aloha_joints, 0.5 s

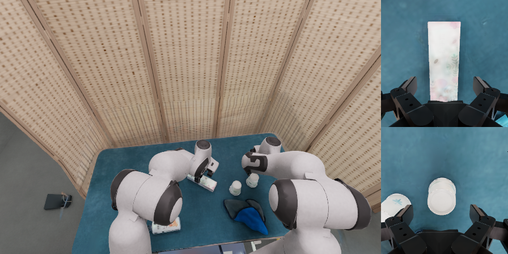R joints 6 4 -18 -145 2 148 -60, 452 -350 120, 0 0 -100, 1 -100 0, 85. L joints -17 19 -12 -127 7 146 44, 478 -24 93, 0 0 -100, -83 56 0, 85. Camera -45 49 1141, 66 -2 -75, -6 -100 -3
[-0.305, 0.333, -0.208, -2.222, 0.127, 2.543, 0.767, 1.00, 0.097, 0.066, -0.310, -2.524, 0.040, 2.587, -1.046, 1.00]

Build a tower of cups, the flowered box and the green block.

[-0.331, 0.499, -0.162, -2.186, 0.176, 2.676, 0.748, 1.00, 0.096, 0.099, -0.305, -2.522, 0.061, 2.617, -1.061, 1.00]
